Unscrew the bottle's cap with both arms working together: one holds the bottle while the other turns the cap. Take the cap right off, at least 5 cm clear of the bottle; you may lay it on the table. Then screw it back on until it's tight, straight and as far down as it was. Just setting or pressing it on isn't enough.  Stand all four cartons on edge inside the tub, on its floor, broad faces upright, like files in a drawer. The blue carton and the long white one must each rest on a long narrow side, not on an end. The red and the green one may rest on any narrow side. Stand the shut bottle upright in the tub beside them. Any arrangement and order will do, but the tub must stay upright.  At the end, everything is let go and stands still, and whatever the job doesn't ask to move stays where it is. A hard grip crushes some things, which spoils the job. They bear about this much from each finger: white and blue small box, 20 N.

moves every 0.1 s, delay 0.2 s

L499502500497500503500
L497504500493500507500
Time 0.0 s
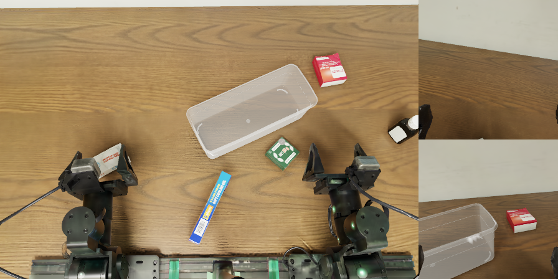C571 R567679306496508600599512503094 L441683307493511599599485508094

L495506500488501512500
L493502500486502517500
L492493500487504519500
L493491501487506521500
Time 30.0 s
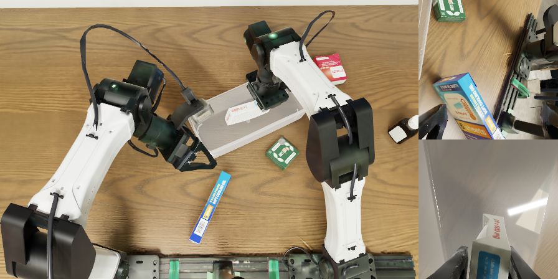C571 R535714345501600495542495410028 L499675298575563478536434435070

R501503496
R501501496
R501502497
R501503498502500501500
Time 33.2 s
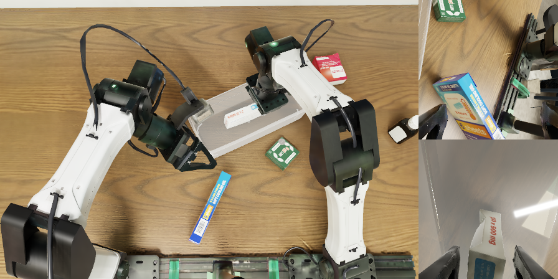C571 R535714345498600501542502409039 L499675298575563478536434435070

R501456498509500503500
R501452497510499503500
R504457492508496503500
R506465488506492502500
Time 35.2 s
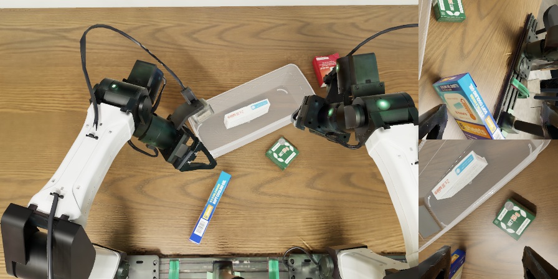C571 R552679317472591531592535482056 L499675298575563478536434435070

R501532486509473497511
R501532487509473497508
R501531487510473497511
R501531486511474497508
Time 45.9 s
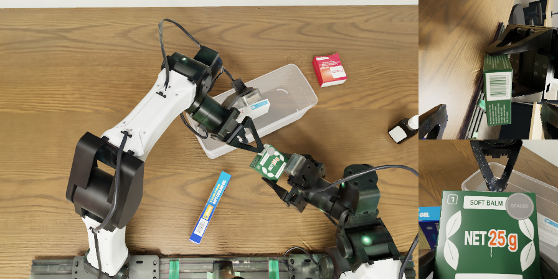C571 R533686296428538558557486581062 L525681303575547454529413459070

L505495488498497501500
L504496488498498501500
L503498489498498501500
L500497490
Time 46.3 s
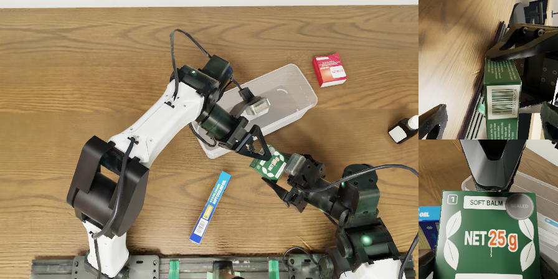C571 R533686296428538558557486581062 L528683300575547454530413460070

L500497490498498501495
L501496491499498500495
L502497490499498500494
L500496491499498500494
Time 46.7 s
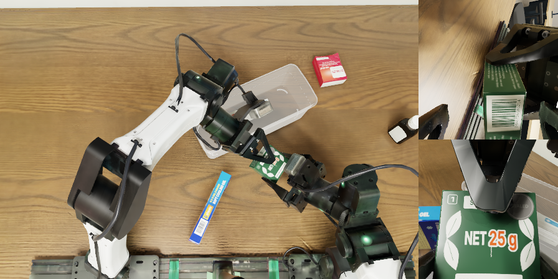C571 R533687296428538558557486581062 L530684299575547454530413461065

L497494492499498501494
L496494494499498500494
L496493494500499500494
L495494494500499500494
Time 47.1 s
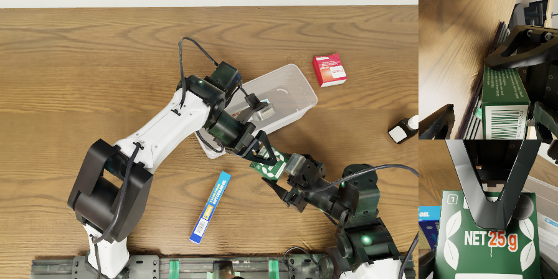C571 R533687296428538558557486581062 L531684298575547454531413462057

L496494494500499500494
L497495496500499500494
L498497498500499500494
L499500499500500500494
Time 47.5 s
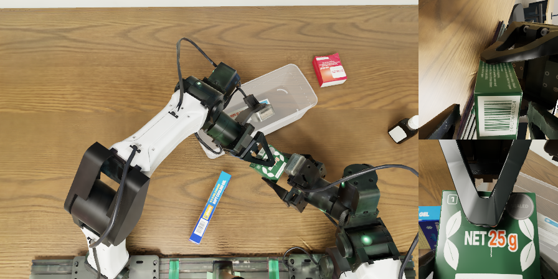C571 R533687297428538558557486581062 L530683297576547455531413462048

L499501500500500500494
L500501500500500500494
L500501500500500500494
L500500500500500500494
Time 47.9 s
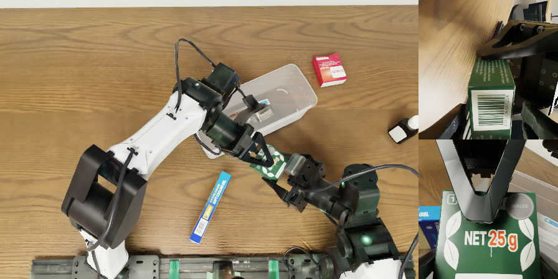C571 R533687297428538558557486581062 L530683297576547455531413462039

L500500500500500500494
L500500500500500500494
L500500500500500500494
L500500501500500500494
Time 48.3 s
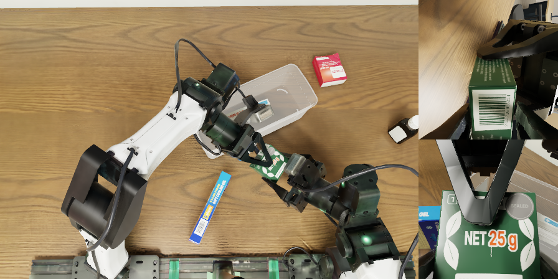C571 R533687297428538558557486581062 L530683297576547455531413462030

L500499500500500500494
L500499500500500499494
L500499500500500499495
L500499500499500499495
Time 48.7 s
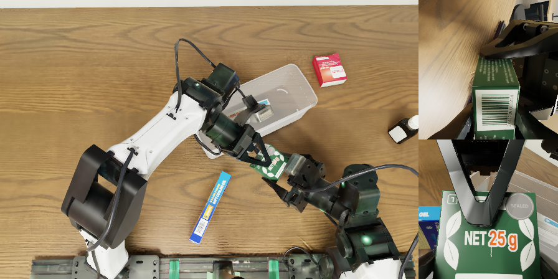C571 R533686297428538558557486581062 L530683297575548455532413462026

L500499500499500499507
hold
hold
hold
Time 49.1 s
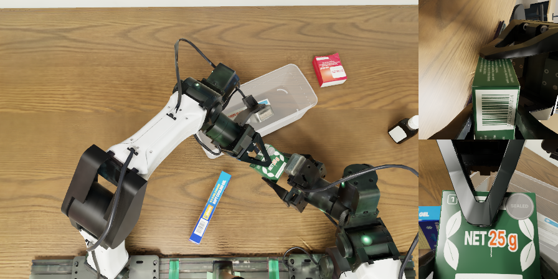C571 R533686297428538558557486581062 L530683297575548455532413462026

R500500500500501500519
R500500500500501500519
R500500500500501500510
L500502500
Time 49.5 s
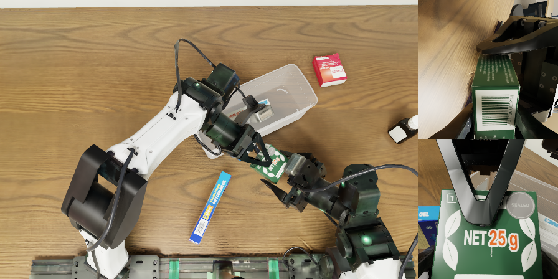C571 R533687297428538558558486580079 L530683296576546454530412463026

L499502501
L499502501
R506496494499499499500 L497496505505500505500
R512493489499497498500 L494489508508501507500
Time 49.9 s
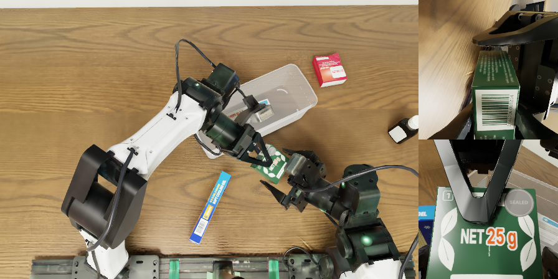C571 R534687297429538559558485580080 L530682296576545454530412463026

R520484488501498499500 L492477517516502510500
R522470491506497501500 L492467525523504511500
R521469506507499501500 L489466528526505513500
R519473520506500500500 L487471529526506514500
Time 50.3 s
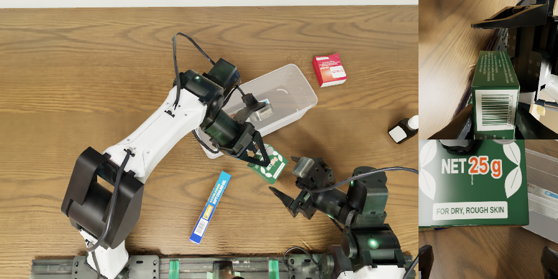C571 R542690293434547559564494577080 L528676297570555455539418459026

R512481520502500500500 L489485526521505512500
R513486526500502499500 L489498527518505513500
R515487533499504499500 L487505526515505515500
R519490540497507498500 L487505527516505515500
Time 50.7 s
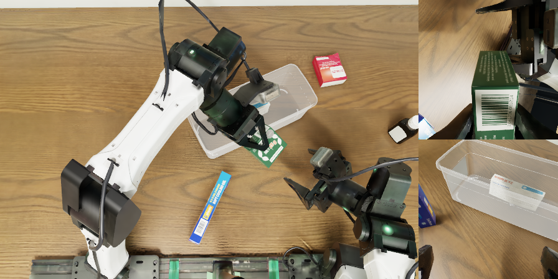C571 R548687299437548561567495574080 L524665302562570465544432441026

R522494541495509497500 L485509529517506514500
R524495542494510497500 L482515529517506515500
R525495543493510497500 L480520530515506516500
R526494544494511497500 L478523531514506517500
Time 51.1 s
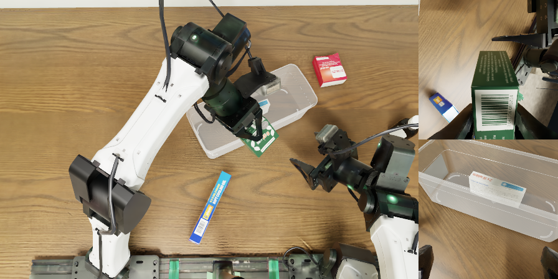C571 R554689310442554561572500569080 L521665307551581472548446431026

R526494545494511497500 L477523532515506517500
R526495545494511497500 L475523532515506517500
R527496545494511496500 L474523532514506517500
R527496545494511496500 L474522532513507518500
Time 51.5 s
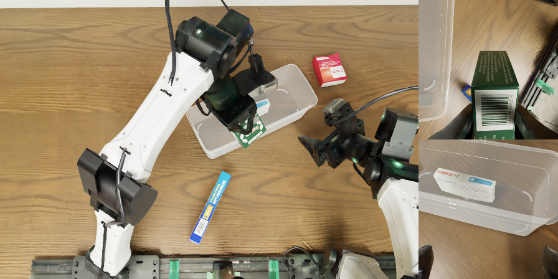C571 R561690323450562560579504561080 L516670313537591479550462422026

R527496545494511496500 L474522532513507518500
R527498544494511496507 L474522532512507518500
R526499543493511496506 L473521531512507518500
R526500543493511497500 L473520532512507518500
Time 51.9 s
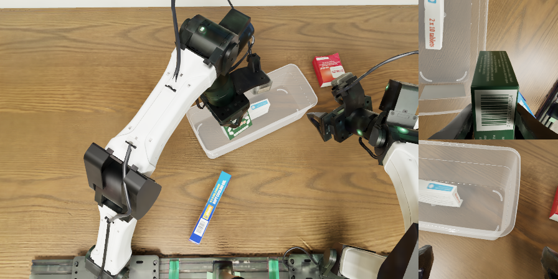C571 R569691336459569560585505552083 L510675319523596487548477415026

R526500544493510496500 L476518530511507517500
R525500543493510496500 L478517528509506515500
R525500543494510496500 L481515526508505514500
R525503543494511496507 L485510523507503510500
